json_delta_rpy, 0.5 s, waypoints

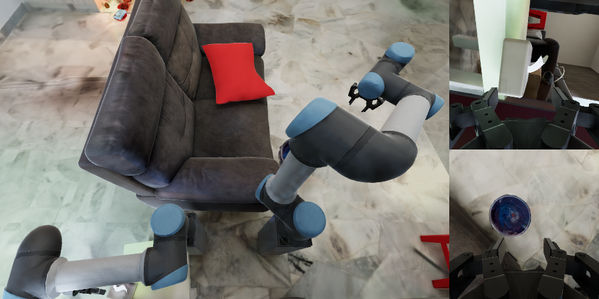R 479 -541 870, 9 -9 -99, -71 -71 0, 50. L -249 648 372, -17 -98 -11, 12 -13 99, 69. Camera -155 47 1612, 48 0 -87, 0 -100 0

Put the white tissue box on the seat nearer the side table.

{"right": {"position": {"x": 0.1, "y": -0.1, "z": 0.0}, "rotation": {"roll": -0.1, "pitch": -0.1, "yaw": 0.0}}, "left": {"position": {"x": 0.3, "y": -1.9, "z": -16.6}, "rotation": {"roll": -4.0, "pitch": -3.4, "yaw": -2.7}}}
